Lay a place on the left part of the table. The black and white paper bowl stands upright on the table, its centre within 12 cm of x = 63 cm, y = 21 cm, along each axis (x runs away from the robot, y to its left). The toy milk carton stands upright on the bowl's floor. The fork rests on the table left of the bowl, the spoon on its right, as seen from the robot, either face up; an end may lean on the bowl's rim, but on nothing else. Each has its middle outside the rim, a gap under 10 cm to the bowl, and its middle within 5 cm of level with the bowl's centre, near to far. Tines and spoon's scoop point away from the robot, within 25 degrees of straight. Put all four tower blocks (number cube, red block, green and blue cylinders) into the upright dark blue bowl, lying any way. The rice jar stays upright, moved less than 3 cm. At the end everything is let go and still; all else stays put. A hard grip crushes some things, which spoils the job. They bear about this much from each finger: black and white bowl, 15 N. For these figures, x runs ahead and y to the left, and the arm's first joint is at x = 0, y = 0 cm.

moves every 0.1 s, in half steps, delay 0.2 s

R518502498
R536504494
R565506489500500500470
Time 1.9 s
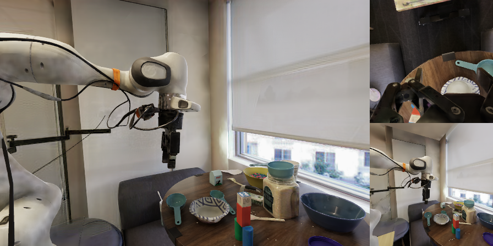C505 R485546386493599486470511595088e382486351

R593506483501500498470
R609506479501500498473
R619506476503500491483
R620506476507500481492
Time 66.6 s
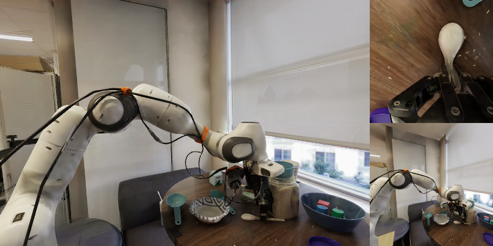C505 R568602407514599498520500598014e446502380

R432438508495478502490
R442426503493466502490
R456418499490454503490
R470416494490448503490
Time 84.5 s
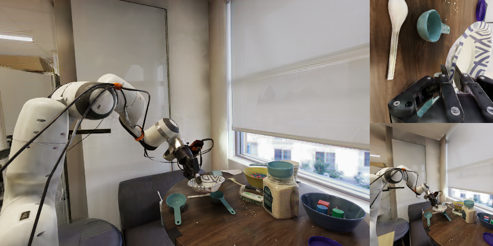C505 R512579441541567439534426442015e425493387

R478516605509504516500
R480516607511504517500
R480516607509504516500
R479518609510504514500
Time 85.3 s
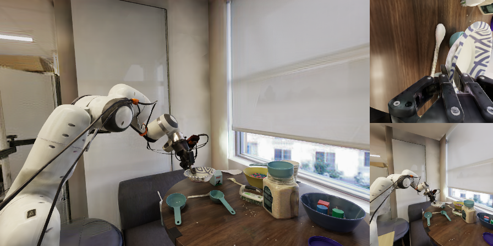C505 R507580468538573443538432438015e432504401

R486544569504506508500
R492542559502506505500
R497536550502506505500
R499532544503506503500
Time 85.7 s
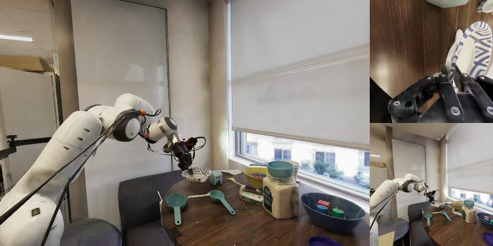C505 R504588479536574444540433437015e434513410

R501524534503504503500
R502524526
R502522518
R504522512
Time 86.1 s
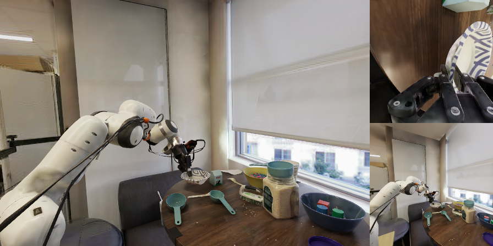C505 R504591484535575444540434437015e435517414

R503522510
R504518508
R504518506
R504518506
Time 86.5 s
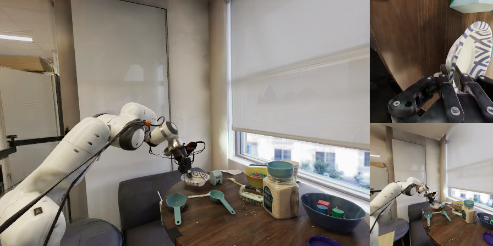C505 R503594485534575444541434437015e436519415

R504518506
R506514506
R506510506
R506506506
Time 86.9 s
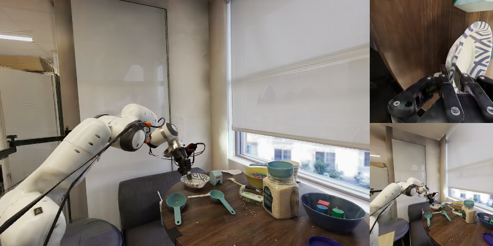C505 R503596485534575443540434437015e436520416

R506504506
R506504506
R506504506
R506504506
R506506506
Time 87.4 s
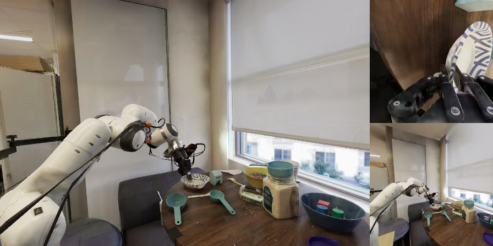C505 R503596485534575443540434437015e436520416

R504506506
R503504503
hold
hold
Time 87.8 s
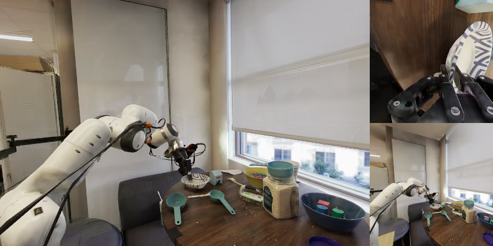C505 R504597486534575444540434436015e436521416

hold
hold
R500500500500500500513
R500500500500500500513
R501500498500500500511
